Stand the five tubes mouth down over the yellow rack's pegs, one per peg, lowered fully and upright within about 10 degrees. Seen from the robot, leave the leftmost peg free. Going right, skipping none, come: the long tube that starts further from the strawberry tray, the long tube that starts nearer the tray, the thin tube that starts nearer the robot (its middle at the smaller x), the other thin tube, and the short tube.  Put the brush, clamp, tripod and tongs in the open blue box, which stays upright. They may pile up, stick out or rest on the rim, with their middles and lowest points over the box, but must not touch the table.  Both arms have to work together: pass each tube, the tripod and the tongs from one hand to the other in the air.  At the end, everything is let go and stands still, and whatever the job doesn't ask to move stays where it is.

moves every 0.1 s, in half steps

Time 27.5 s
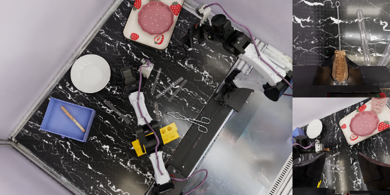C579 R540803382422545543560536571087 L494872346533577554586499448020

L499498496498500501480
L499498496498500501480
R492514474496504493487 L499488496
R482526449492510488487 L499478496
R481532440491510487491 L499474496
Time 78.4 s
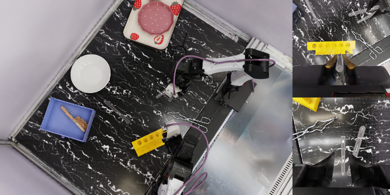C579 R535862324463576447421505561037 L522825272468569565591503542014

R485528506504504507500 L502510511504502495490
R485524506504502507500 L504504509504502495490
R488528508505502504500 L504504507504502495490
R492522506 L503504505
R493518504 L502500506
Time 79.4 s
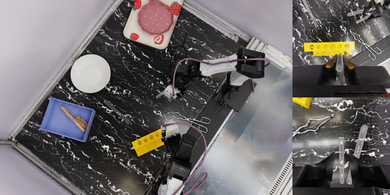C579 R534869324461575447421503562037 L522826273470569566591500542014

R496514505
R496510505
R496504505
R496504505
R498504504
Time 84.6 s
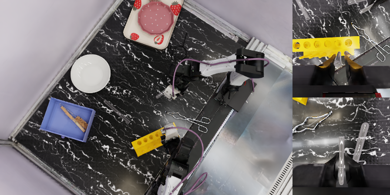C579 R535870325462577449422503563014 L525845271472569567592499539025

R493410500493512493490 L517424440507502510508
R486400500487524487490 L511420444512504518508
R489406498482534476490 L501424448516504528515
R498412497477542470490 L495422453518502534509
R499410496475544466490 L491410465520500537515
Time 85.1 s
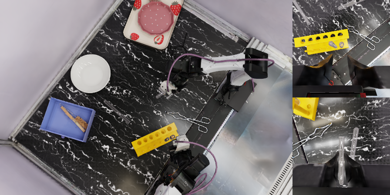C579 R531855324461577449431513572014 L533830262477559577596502527041

R499410496474546465490 L486402473523496540509
R497406495475548464490 L483394490522494543507
R497408495474548462490 L482390502524492546500
R496412493474548458490 L473398535523492548500
R496412493474548458490 L468406560521494549500
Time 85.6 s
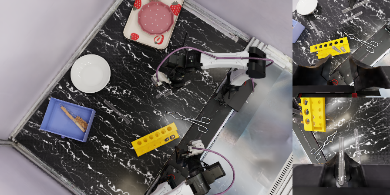C579 R527839323461577449455533583014 L537815263467545583594520527049

R496412493476548458490 L462432579516496549500
R496412493477546460490 L465448591514498546500
R501430494482536466490 L481462578511500538500
R497432492482536466490 L483484579505502540500
R494430492484536465490 L483494582503500539500
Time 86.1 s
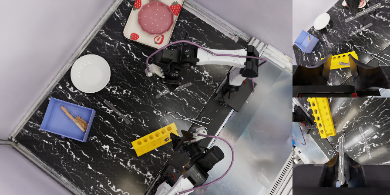C579 R523825322464578449482548586014 L532811277456533584587538531049

R493434493485532471490 L483500572501498533500
R482428491487534470490 L481506576496496534500
R482426488488538467490 L485508578495496532500
R482436488490532471490 L486508565496498527500
R471452479491534470490 L482516563492496527500
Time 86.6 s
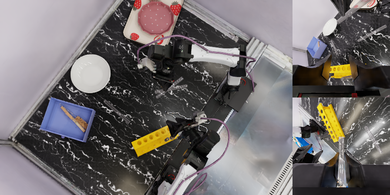C579 R516813320465579449504556583014 L528815290446526580576556533049

R465468473491536465490 L484514562492496524500
R464476479494532470490 L485510553493496519500
R460510481496534469490 L487512548491496518500
R468538485498536468490 L488508539492498517500
R465546485500536471490 L489504537493498514500
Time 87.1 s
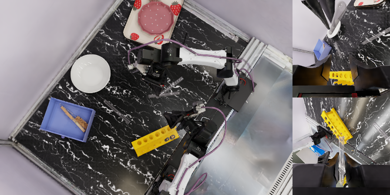C579 R508814314472581449529558576014 L525819298440524577568566532049

R459558486501536477490 L486504536492496513500
R454570490502534482490 L485502532493496512500
R459566496504532485490 L487496528494498509500
R461564500505530489490 L485490535
R464558500507526493490 L483488536
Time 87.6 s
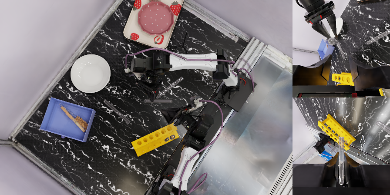C579 R503827311476584452548553569014 L521823302436524573561573529049

R471550503508522494490 L483488538
R475530505507516500490 L486488541506502498500
R480516509507512503490 L490490538506504498500
R486508512507508503490 L491490537506504498500
R491502511507506503490 L492490532503504498500
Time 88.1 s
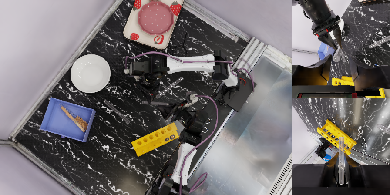C579 R500832310474585454554552566014 L517823307436523573561573530049

R492502510507504503490 L495490528
R493502512506504501490 L495492528
R495500511506504501490 L495490528
R497500507 L493490529505504497500
R498498504 L498486526505504497500
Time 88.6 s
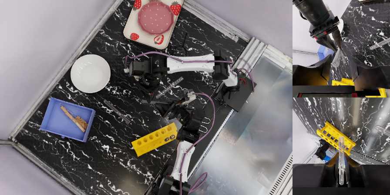C579 R499832311473586457555550567014 L515825309436524573561574529049

R499498503 L500484522505504497500
R498496501 L505484518
R500496500 L504484517
R500496500 L504484517
R500496500 L503484515
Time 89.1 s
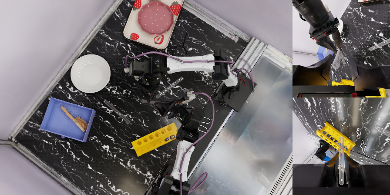C579 R499832311473587458555550567014 L515825310437524573562573529049

R500496500 L505484514
R500496500 L503488508
R500496500 L501494504
R500496500
R500496500
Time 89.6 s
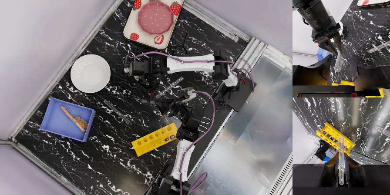C579 R499832311473587458555550567014 L515823312438523575563572530049

R500496500
R500496500
R500496500 L497500495496496498500
R500496500 L492498491492494496500
L492498491492494496482
L492504491492494496483
R499496498 L495512489492496498487
L498514489493498500500
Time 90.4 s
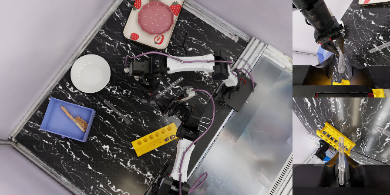C579 R499832311473587458555550567014 L514821312436525573563572530032

L499512491
L497510492
L498510494496498498475
L498508494497498499475
L499504496497498499482
